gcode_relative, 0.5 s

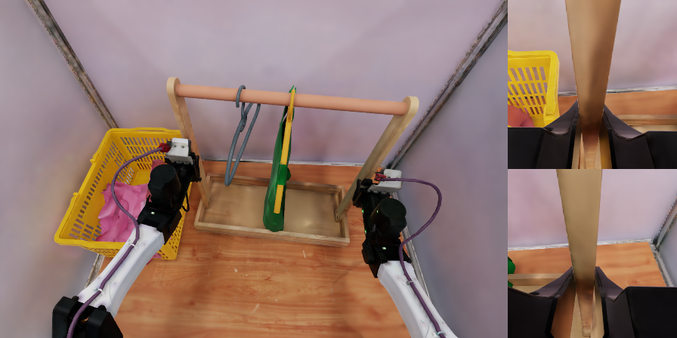R 484 -313 285, 99 -10 -6, -10 -100 0, 17. L 533 202 322, 99 -9 -6, -9 -100 -1, 17. Camera 50 -1 949, 58 2 -82, 4 -100 0

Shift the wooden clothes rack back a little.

T1 G91 G1 X-8.8 Y9.2 Z-1.3 A0.4 B0.0 C2.7 S0.0
T2 G91 G1 X-27.5 Y10.9 Z-0.7 A0.4 B-0.4 C2.2 S0.0
